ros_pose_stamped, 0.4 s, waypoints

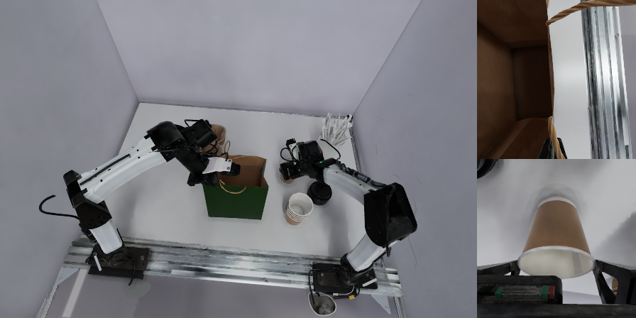R 387 -210 103, 51 26 -82, -44 90 1, 88. L 193 68 280, -9 -47 -88, -100 6 7, 2. Camera -163 -13 986, 54 2 -84, 8 -100 3
right_pose: {position: {x: 0.3870, y: -0.2101, z: 0.1033}, orientation: {x: -0.214, y: 0.930, z: 0.072, w: 0.290}}
right_gripper: {position: 0.0884}
left_pose: {position: {x: 0.1935, y: 0.0681, z: 0.2799}, orientation: {x: 0.671, y: -0.700, z: 0.142, w: 0.199}}
left_gripper: {position: 0.0021}

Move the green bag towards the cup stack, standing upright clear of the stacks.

right_pose: {position: {x: 0.3882, y: -0.2097, z: 0.0920}, orientation: {x: -0.216, y: 0.926, z: 0.075, w: 0.299}}
right_gripper: {position: 0.0876}
left_pose: {position: {x: 0.1934, y: 0.0709, z: 0.2690}, orientation: {x: 0.663, y: -0.709, z: 0.146, w: 0.190}}
left_gripper: {position: 0.0000}
